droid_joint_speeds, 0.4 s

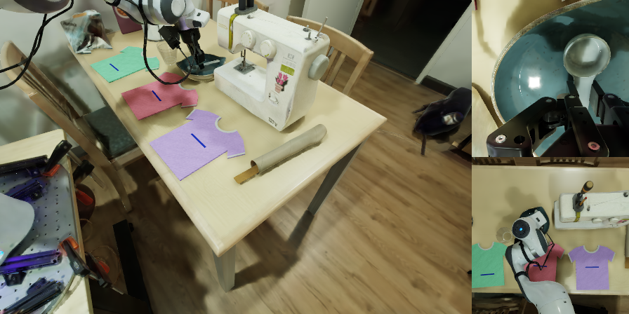R joints 37 66 -6 -59 -2 134 38, 687 438 35, 20 0 -98, 0 100 0, 18. Camera 351 -428 552, 32 53 -78, 86 -50 1

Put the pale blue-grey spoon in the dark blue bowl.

[0.01, -0.02, 0.00, -0.04, -0.01, 0.01, 0.02, 1.00]
